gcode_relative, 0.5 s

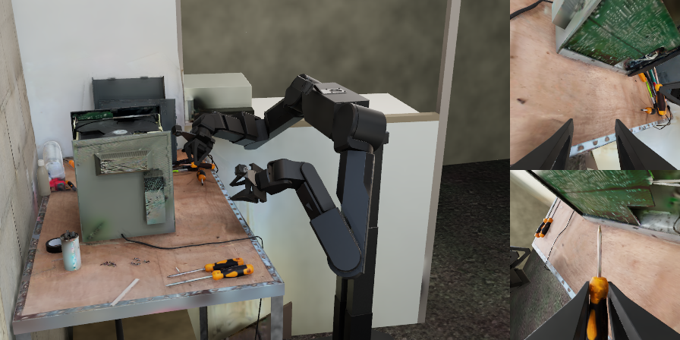R 516 -166 122, 34 77 -54, 45 -64 -63, 18. L 452 98 121, 70 -56 -45, -17 -73 66, 43. Base. Camera 845 1683 783, -26 -90 -34, -96 28 0

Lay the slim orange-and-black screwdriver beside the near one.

T1 G91 G1 X-1.1 Y66.7 Z8.1 A12.7 B-0.1 C0.9 S0.0
T2 G91 G1 X-20.7 Y-63.7 Z9.1 A-12.9 B-6.1 C-1.1 S43.9
